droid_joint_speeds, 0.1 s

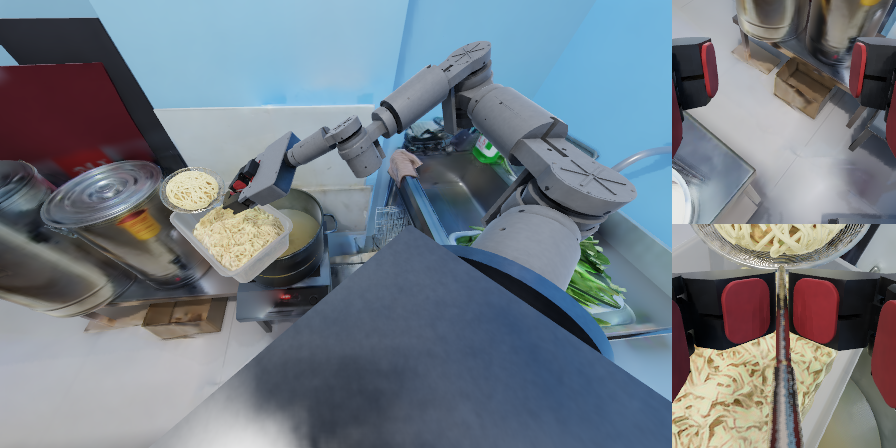R joints 2 52 151 111 16 -39 -107, 722 -138 419, 70 42 -58, 62 -75 20, 2. L joints 20 -80 -54 -115 19 -76 -155, 333 493 608, 78 -1 -62, -2 -100 0, 106. Torso joints 513. Base. Head -42 50. Camera 122 -40 876, 48 -44 -76, -67 -74 0

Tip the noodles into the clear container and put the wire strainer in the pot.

[-0.07, -0.06, -0.07, 0.00, -0.43, 0.01, -0.17, 1.00, 0.00, 0.00, 0.00, 0.00, 0.00, 0.00, 0.00, 0.00, 0.000, 0.000, 0.000, 0.00, 0.00, 0.00]
